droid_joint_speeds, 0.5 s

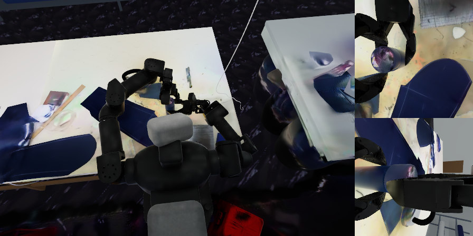R joints -18 -33 26 -106 -23 24 45, 477 -4 91, 30 90 -32, 95 -32 0, 59. L joints -101 9 -104 -59 1 -52 -77, 480 -17 151, 0 1 -100, 22 98 1, 67. Camera -186 -15 1210, 46 -3 -89, -10 -99 -2

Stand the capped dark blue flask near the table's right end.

[0.00, 0.00, 0.00, 0.00, 0.00, 0.00, 0.00, 0.57, -0.03, 0.10, -0.01, -0.23, 0.08, 0.37, -0.06, 0.00]
